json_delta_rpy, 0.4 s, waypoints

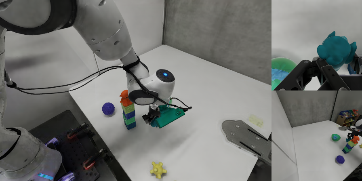R 510 -132 106, 2 15 -99, -98 21 1, 44. Camera 180 -409 733, 46 57 -68, 75 -66 -5

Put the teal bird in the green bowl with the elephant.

{"arm": {"position": {"x": 135.2, "y": 86.8, "z": 27.2}, "rotation": {"roll": -6.9, "pitch": 1.3, "yaw": -10.3}, "grip": 0.04}}
